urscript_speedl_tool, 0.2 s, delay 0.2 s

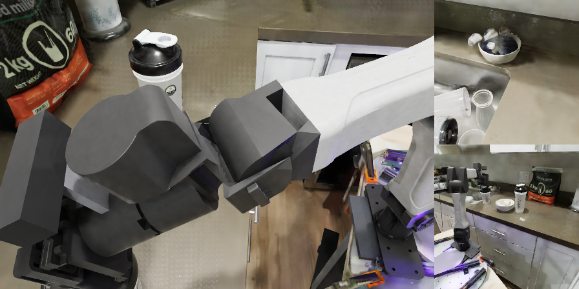R -164 327 111, -88 43 -20, -22 0 98, 39. Camera 493, 0 75 66, 100 0 0

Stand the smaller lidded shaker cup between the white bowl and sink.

speedl(in_tool([-0.004, 0.004, -0.002, 0.00, -0.02, 0.00]), a=5)
rq_move(62)
